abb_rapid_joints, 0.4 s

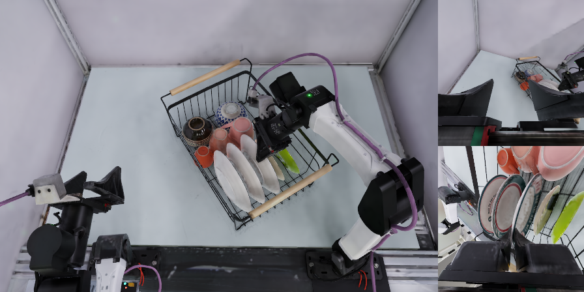R joints 29 94 87 -64 -28 1, 250 -74 184, 3 54 -84, 54 -71 -45, 5. L joints 5 2 47 -43 4 -18, 129 296 321, 100 1 6, -1 -95 32, 85. Camera -176 13 958, 51 3 -86, 2 -100 -2
T_ROB_R: MoveAbsJ [29.1,94.5,86.7,-63.8,-27.8,1.3], vmax, fine, tool0;
T_ROB_R: g_MoveTo 5.0;
T_ROB_L: MoveAbsJ [4.8,1.6,46.8,-42.5,4.0,-18.0], vmax, fine, tool0;
T_ROB_L: g_MoveTo 85.0;

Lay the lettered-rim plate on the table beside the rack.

T_ROB_R: g_MoveTo 0.0;
T_ROB_L: MoveAbsJ [7.2,9.5,48.0,-39.3,10.1,-15.6], vmax, fine, tool0;
